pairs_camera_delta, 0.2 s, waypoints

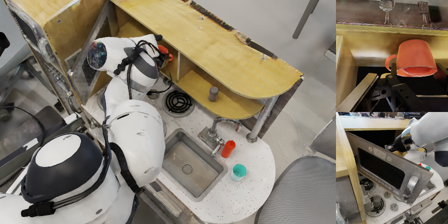R -31 -197 1092, 41 -16 90, -80 -53 27, 57. Camera 1149, 0 -48 -88

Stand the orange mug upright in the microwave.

position x=+13 y=-10 z=+3 rotation rx=+0.4 ry=+0.4 rz=-0.9 grip=-40
